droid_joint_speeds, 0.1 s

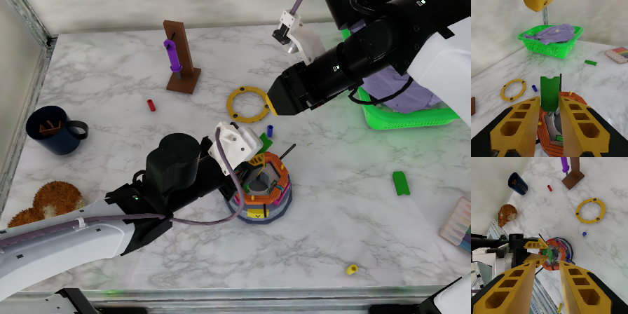R joints 28 100 102 -66 -29 -4, 323 -46 245, 12 61 -78, 63 -65 -42, 32. L joints -43 82 34 27 7 10, 286 -3 148, 58 -73 -36, -81 -58 -11, 25. Camera -4 8 696, 45 4 -89, -1 -100 -5

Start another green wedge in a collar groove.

[0.00, 0.00, 0.00, 0.00, 0.00, 0.00, 0.66, 0.01, 0.08, 0.00, -0.08, -0.02, 0.01, 1.00]
